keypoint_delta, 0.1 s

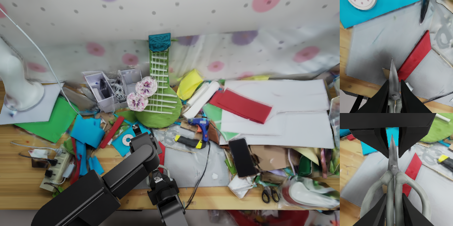R -43 751 92, -33 62 71, 91 0 42, 23. L -78 739 165, 2 100 -1, 90 -1 44, 17. Camera 836, 1 90 43, 100 -1 0

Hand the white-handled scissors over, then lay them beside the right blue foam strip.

R502499502513499506489499494 L498508497486501489514500502
